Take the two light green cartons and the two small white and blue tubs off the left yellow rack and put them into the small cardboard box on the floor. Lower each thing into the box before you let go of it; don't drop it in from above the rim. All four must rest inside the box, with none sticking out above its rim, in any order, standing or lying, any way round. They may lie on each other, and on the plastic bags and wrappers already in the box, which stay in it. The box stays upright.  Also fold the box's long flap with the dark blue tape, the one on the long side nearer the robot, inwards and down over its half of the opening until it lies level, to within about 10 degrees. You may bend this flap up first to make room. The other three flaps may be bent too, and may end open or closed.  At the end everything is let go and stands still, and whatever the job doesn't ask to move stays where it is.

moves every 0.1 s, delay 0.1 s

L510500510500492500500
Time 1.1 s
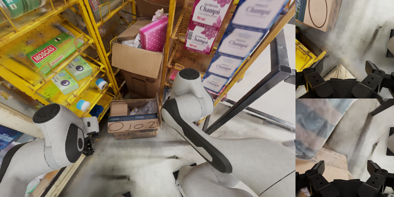C558 R533664324501600500535500406085e575579213 L427662288499600499534500406085e465578176

L519499520500484500500
L525499527500483500500
L523499526500483500500
L522499524500482500500
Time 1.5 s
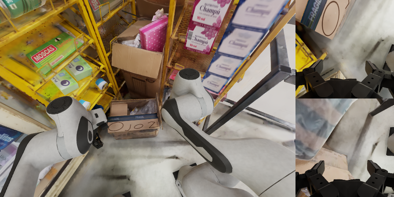C558 R533664324501600500535500406085e575579213 L434662296499600500553500415085e465576181

L523499524499482500500
L523499525499482500500
L522499525500482500500
L522499524500483500500
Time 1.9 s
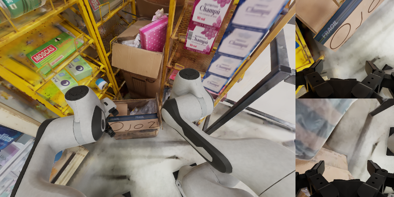C558 R533664324501600500535500406085e575579213 L444661306499600499575500433085e466574190

L523499523500483500500
L522499525500482500500
L523499525500482500500
L523499525500482500500
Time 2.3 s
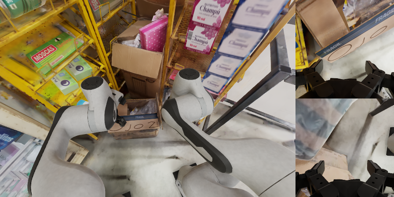C558 R533664324501600500535500406085e575579213 L453661315499600499590500456085e466572198

L523499525500482500500
L522499524500482500500
L522499524499483500500
L522503525500483500500
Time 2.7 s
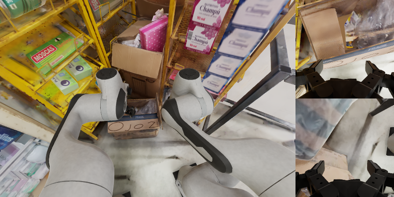C558 R533664324501600500535500406085e575579213 L463660325500600499598500482085e465571207

L522507525500482500500
L515521517500488500500
L507531509499495501500
L501530505500497501500
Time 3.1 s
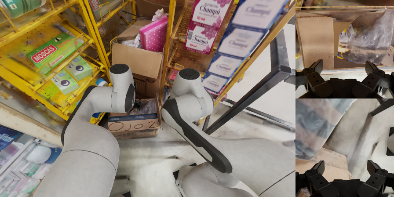C558 R533664324501600500535500406085e575579213 L471666333500600499600500502085e462571216

L502520494
L502513483
L502501472
L502490468
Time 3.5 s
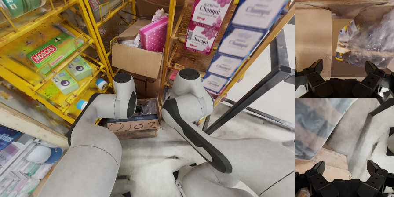C558 R533664324501600500535500406085e575579213 L472674329499600499600501504085e463571216

L501487478
L501491476
L502496472
L501495476
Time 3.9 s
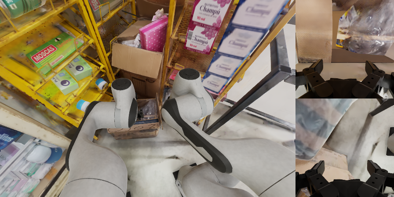C558 R533664324501600500535500406085e575579213 L472670319499600499600501504085e468572204

L502498475
L502505471
L501505476
L501495487
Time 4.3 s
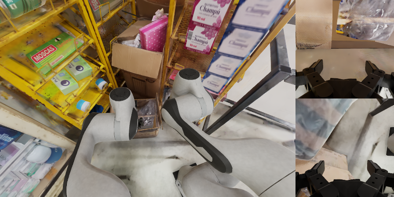C558 R533664324501600500535500406085e575579213 L472670307499600499600501504085e470574193

L500488497
L496473511
L495460524
L496472520
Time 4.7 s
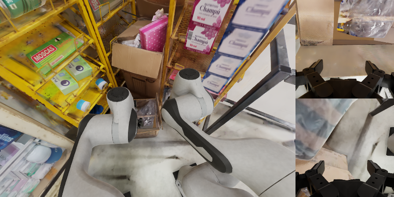C558 R533664324501600500535500406085e575579213 L472662308499600500600501504085e471575189

L498494506
L500506497
hold
L501498500
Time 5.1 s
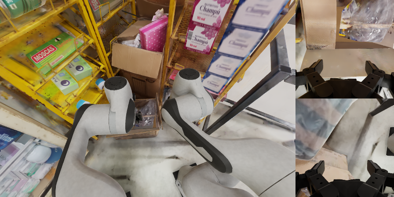C558 R533664324501600500535500406085e575579213 L471658312499600499600501504085e470574193

hold
hold
hold
L489488504506496503500
L477476507512492507500
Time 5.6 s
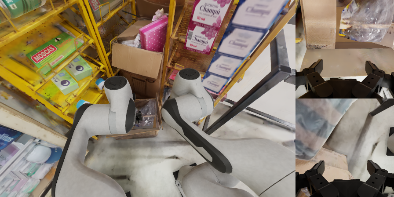C558 R533664324501600500535500406085e575579213 L471657312499600500600501505085e471574191

L469468506515491510500
L472472505514491509500
L472474509513491509500
L471473508513491509500
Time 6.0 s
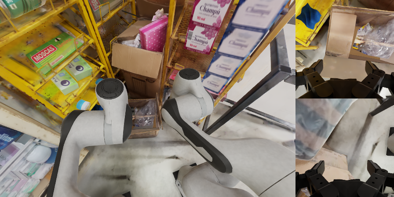C558 R533664324501600500535500406085e575579213 L461646315487598518598509518085e476578183

L472471508514490509500
L473472506514490509500
L472473507514491510500
L472472508514491509500
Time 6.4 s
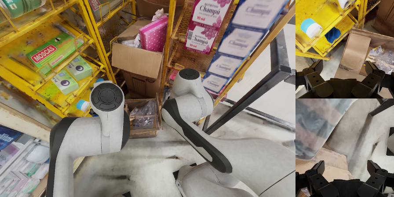C558 R533664324501600500535500406085e575579213 L448632319470588536592516537085e484584177

L472472508514491509500
L471472508513491509500
L472472508513490510500
L472471507514490510500
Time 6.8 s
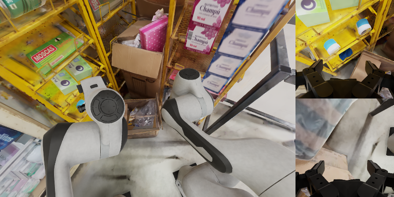C558 R533664324501600500535500406085e575579213 L436619323454574548583518553085e493588177

L473471507514491510500
L472472507514491509500
L471472507514490509500
L472471508513490509500
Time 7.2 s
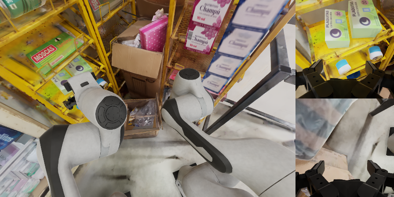C558 R533664324501600500535500406085e575579213 L426608325440559554574515566085e501592181

L485483504507494506500
L496495502
L503501499
hold
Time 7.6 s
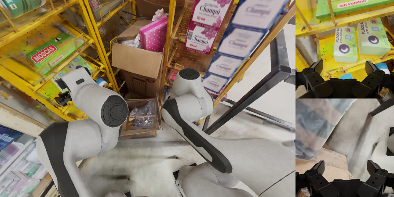C558 R533664324501600500535500406085e575579213 L419601328431547555567513573085e507595188

hold
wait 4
L493505507500499502495
L486511515500498503495
L479515521
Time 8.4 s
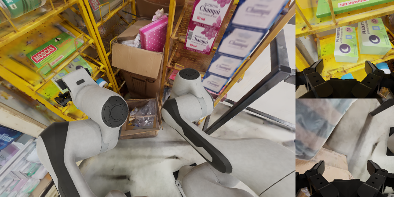C558 R533664324501600500535500406085e575579213 L418602328429546554566514574082e507594190

L478512520
L484507513
L489506511
L491506510
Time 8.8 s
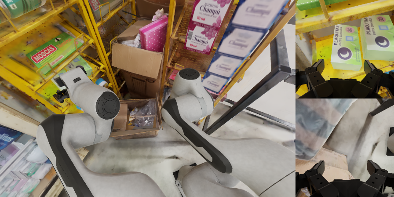C558 R533664324501600500535500406085e575579213 L410607334428545553565515575080e507591199

L491505509
L492504508
L494503507
L494503506
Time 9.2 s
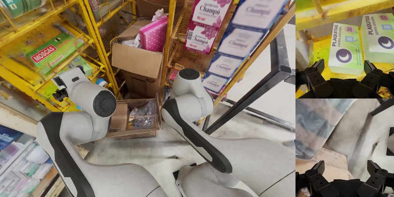C558 R533664324501600500535500406085e575579213 L407610337428545553565515575080e505589203

L493503506
L494503506
L495502506
L497501504
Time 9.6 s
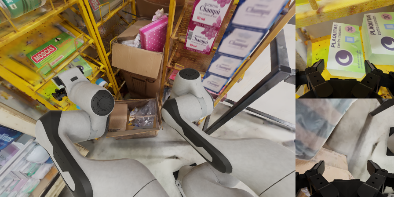C558 R533664324501600500535500406085e575579213 L405611339428545553565515575080e505588206

L499500503
L500500502
L499500502
L499500502
L499500502
L500500502
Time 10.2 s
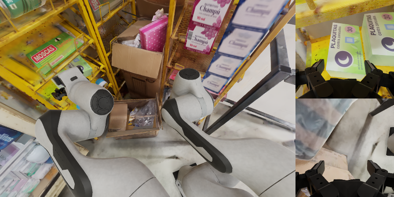C558 R533664324501600500535500406085e575579213 L404611339428545553565515575080e504588207

hold
hold
hold
L500500500500501500460
L500500500500501500460
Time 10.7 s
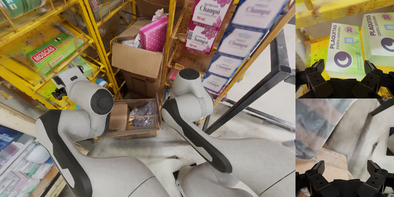C558 R533664324501600500535500406085e575579213 L404611340428545553565515575078e504588207

L500500500500500500460
L500501499499500500460
L500501499499500500460
L500501499500500500460
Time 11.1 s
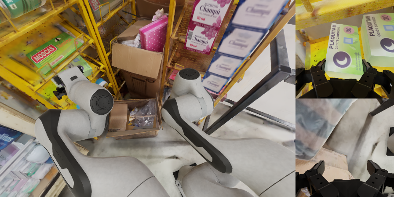C558 R533664324501600500535500406085e575579213 L404611340429545554565515574066e504588207

L504489496500500500460
L508478494
L513469492
L515471491
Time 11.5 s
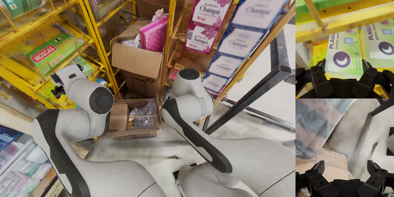C558 R533664324501600500535500406085e575579213 L406606338429545554565515574066e504588204

L508485494
L502495498
hold
L500498502
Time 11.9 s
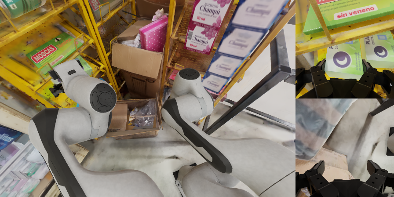C558 R533664324501600500535500406085e575579213 L409601336429545553565515574066e505589200

L501496502
L501496502
L500498501
hold
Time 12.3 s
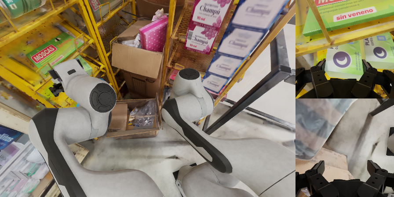C558 R533664324501600500535500406085e575579213 L409600336429545554565515574066e505589200

hold
hold
L506498497
L512496493
L523497485495498495490
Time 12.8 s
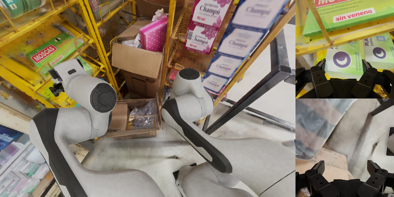C558 R533664324501600500535500406085e575579213 L410600336429545554565515574066e505589199

L529499479491497490490
L523498484492498491490
L521497485494499493490
L523502483494498493490
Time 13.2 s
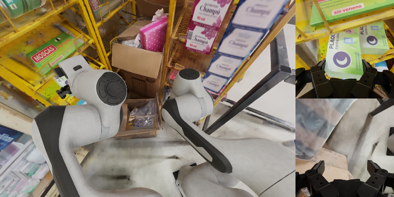C558 R533664324501600500535500406085e575579213 L420599329432557547565516575066e505591192

L532498479493499492490
L521496485496499495490
L517501488496500494490
L522504487494501493490
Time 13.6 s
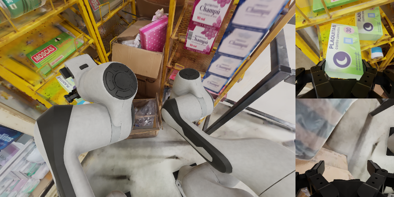C558 R533664324501600500535500406085e575579213 L430598323437565541565516574066e505593187

L534502483492502491490
L521498488496501495490
L517506494496505495490
L524513498495509492490
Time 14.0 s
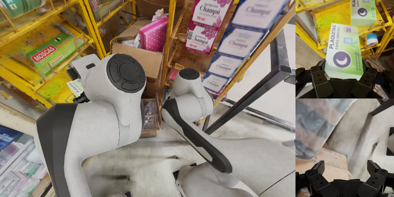C558 R533664324501600500535500406085e575579213 L440599318444574537568515572066e502592183

L526511497495508492490
L522511500496509493490
L523517505496513493490
L528523508496516491490
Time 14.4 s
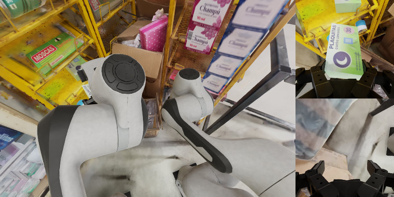C558 R533664324501600500535500406085e575579213 L449604317456582538578513562066e498590180

L526522508496516492490
L523523509495514492490
L522525510494513493490
L515517506496509495490
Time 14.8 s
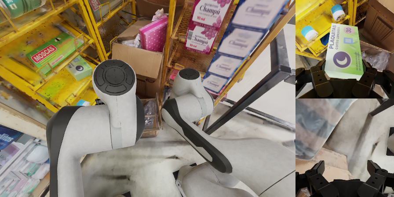C558 R533664324501600500535500406085e575579213 L462616321478589539592506539066e489585179

L513518506495507496490
L515523507492509496490
L517526510492508496490
L514524511492506497490
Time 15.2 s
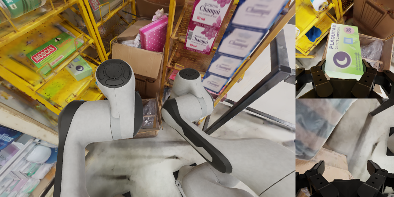C558 R533664324501600500535500406085e575579213 L469625324489594533597503526066e484581184

L514525508490506498490
L515529509489506497490
L512529512490506498490
L512528510489505499490
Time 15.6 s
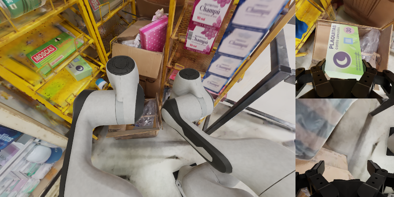C558 R533664324501600500535500406085e575579213 L475637328495598520599501516066e478576195

L514528509489505499490
L511529510491504501490
L507531509493503503490
L509533508493503504490
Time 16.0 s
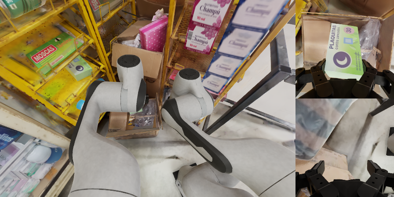C558 R533664324501600500535500406085e575579213 L480650332497600506600503508066e472572208

L506519506496502503490
L501520506498501506490
L499526503500500510490
L504538504499500511490
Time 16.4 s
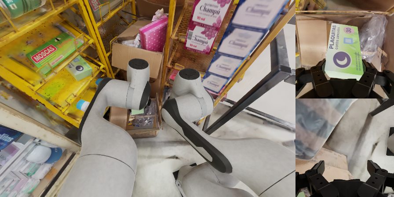C558 R533664324501600500535500406085e575579213 L482660334490599501599510505066e468572217

L501524504500500507490
L496520505500500506490
L496525503501500508490
L499539502501500509490
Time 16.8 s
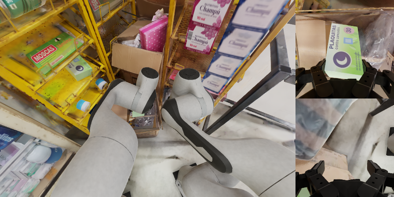C558 R533664324501600500535500406085e575579213 L482669335481598501598519505066e465572223

L498526503501500505490
L494520504
L493524503500500502490
L494535501
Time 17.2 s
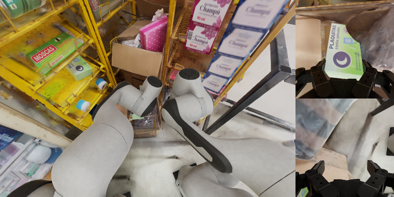C558 R533664324501600500535500406085e575579213 L481682336473596502596527505066e458573232

L496526502500500501490
L495515502
L496513500
L497519500
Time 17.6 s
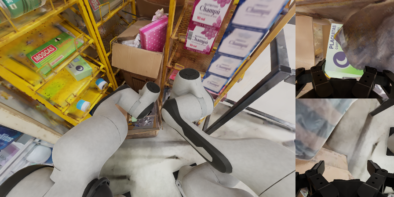C558 R533664324501600500535500406085e575579213 L479692336472596501596528505066e453575239

L496517502
L497511502
L499507500
L499508500
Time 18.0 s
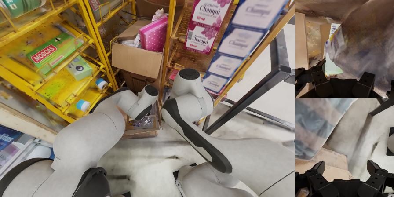C558 R533664324501600500535500406085e575579213 L478697337472596501596528505066e451577242

L498509500
L498509501
L498508500
L500505500
